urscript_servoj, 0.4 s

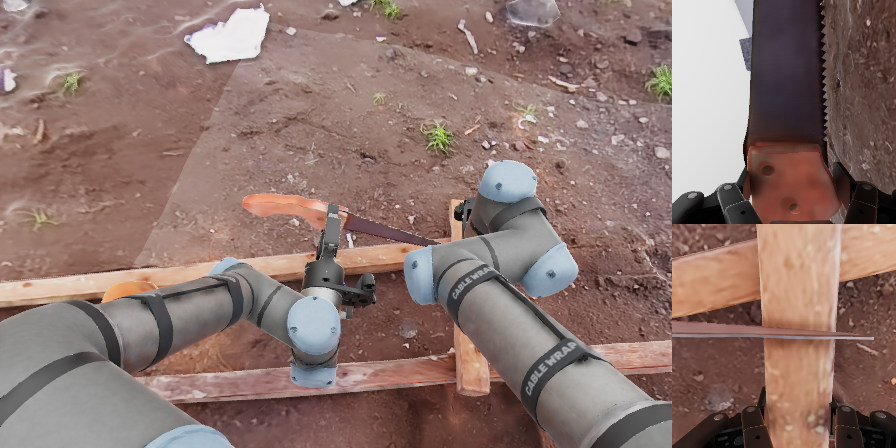R joints -74 -94 -126 -59 90 19, 407 -299 97, -15 -4 -99, -6 -100 5, 48. L joints -117 -108 -126 -127 245 -81, 522 -21 164, 100 -4 -4, -3 18 -98, 73. Camera 70 -44 927, 50 1 -87, 4 -100 1
servoj([-1.2982, -1.6468, -2.2061, -1.0217, 1.5707, 0.3291]) # right
rq_move(116) # right
servoj([-2.0504, -1.8930, -2.2065, -2.2222, 4.2724, -1.4174]) # left
rq_move(43) # left

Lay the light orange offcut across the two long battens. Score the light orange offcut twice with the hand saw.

rq_move(232) # right
servoj([-1.9915, -1.8284, -2.2309, -2.2564, 4.3301, -1.4142]) # left
rq_move(159) # left
